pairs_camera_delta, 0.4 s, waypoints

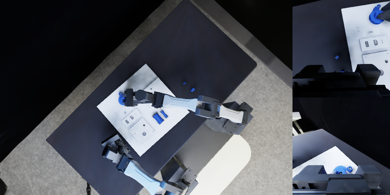R -126 14 1395, -90 5 43, -2 -100 8, 30. L -143 285 1369, -25 -28 93, 84 -54 6, 33. Camera 1428, 0 -8 -100

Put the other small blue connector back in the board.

R: position x=-2 y=+1 z=+8 rotation rx=-0.4 ry=-0.1 rz=-1.2 grip=-11 | L: position x=+10 y=+6 z=+19 rotation rx=-1.5 ry=+2.8 rz=-0.2 grip=-1
